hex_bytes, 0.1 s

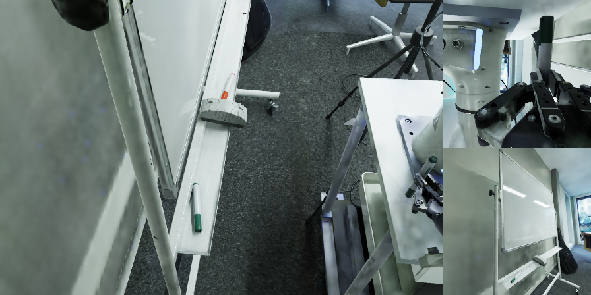R 444 690 498, -9 23 97, -100 2 -9, 16. Camera 846, 0 76 65, 100 0 0

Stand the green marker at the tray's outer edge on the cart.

8167FE803800800800FFC
